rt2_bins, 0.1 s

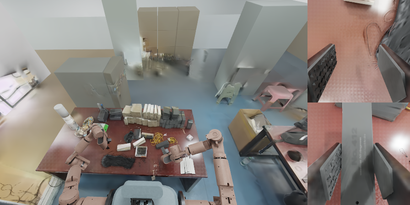R 417 -134 77, 45 20 -87, 43 -90 1, 33. L 484 419 105, 2 -5 -100, -97 -26 0, 47. Camera -55 -57 1249, 70 3 -71, 3 -100 -2

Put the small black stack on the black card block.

0 143 139 128 128 128 134 255 128 128 128 128 128 128 107
